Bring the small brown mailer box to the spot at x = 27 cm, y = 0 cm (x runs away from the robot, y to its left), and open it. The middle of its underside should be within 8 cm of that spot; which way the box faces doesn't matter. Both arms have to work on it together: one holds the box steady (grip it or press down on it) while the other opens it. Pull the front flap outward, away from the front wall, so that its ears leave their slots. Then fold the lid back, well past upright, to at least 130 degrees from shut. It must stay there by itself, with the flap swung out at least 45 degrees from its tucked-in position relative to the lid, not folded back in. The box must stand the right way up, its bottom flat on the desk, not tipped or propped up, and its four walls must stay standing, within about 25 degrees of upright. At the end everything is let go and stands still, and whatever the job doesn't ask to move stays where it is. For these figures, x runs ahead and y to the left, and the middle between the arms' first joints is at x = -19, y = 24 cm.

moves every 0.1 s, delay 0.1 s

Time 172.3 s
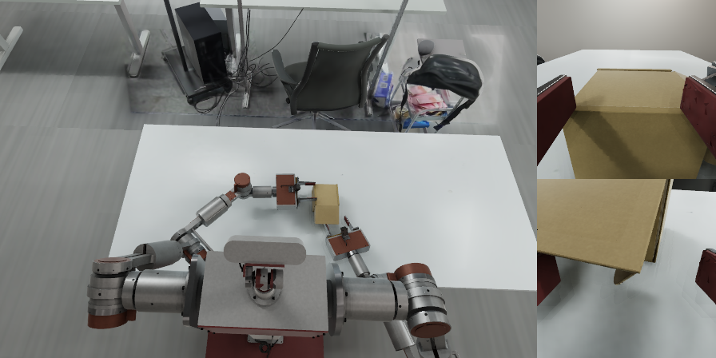C562 R574833375473526593596499528085e627802229 L553818401600500503503500400066e422799340

R500474516508503502500
R499464512508502502500
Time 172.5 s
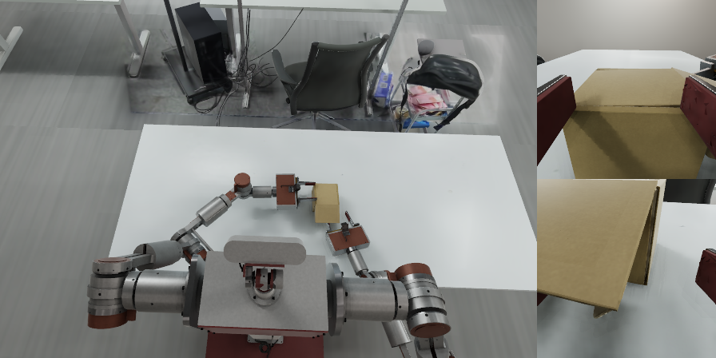C562 R574829379475521595597500525085e624804231 L553818401600500503503500400066e422799340

R499459515506501502500
R499457519505501501500
